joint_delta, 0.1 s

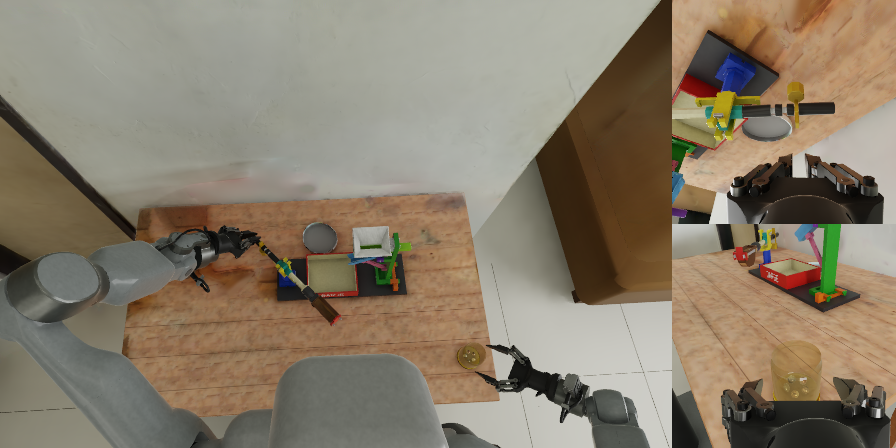R joints 47 -33 -114 84 46 30 -66, 221 -432 57, 47 72 -51, 84 -55 -1, 82. L joints 112 58 -35 -101 70 16 -15, 556 182 181, 47 -52 -72, 74 67 0, 16. Camera 48 -18 1272, 44 -2 -90, -4 -100 0

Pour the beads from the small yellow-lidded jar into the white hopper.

R510498481511488493527501 L500500500500500500500501
